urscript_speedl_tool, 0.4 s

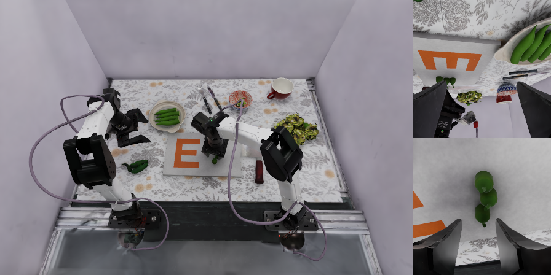R 19 878 457, 6 97 23, 96 0 -27, 43. L -272 801 532, 27 96 13, -22 -7 97, 93. Camera 934, -1 85 53, 100 2 0

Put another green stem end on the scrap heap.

speedl(in_tool([-0.003, 0.001, 0.013, -0.01, 0.00, 0.00]), a=5) # right
rq_move(135) # right
speedl(in_tool([0.000, 0.000, 0.000, 0.00, 0.00, 0.00]), a=5) # left
rq_move(1) # left
